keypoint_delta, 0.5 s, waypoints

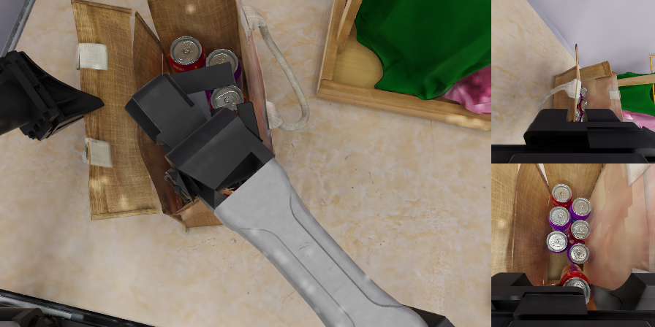R -30 599 160, 2 91 42, 98 -11 19, 63. L -213 555 247, 54 54 64, 64 -76 10, 2. Camera 762, 0 96 28, 100 0 0

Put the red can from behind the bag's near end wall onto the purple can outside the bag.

R530362481478451551395464554 L500500500497503500503497500
